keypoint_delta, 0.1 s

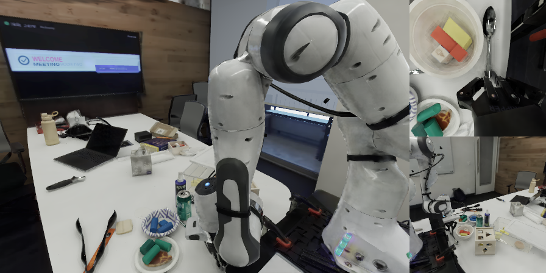R 71 624 487, 17 98 15, 65 0 -76, 18. Camera 640, 1 33 94, 100 -2 0

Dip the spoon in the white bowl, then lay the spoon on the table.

R500488500490500512512500487
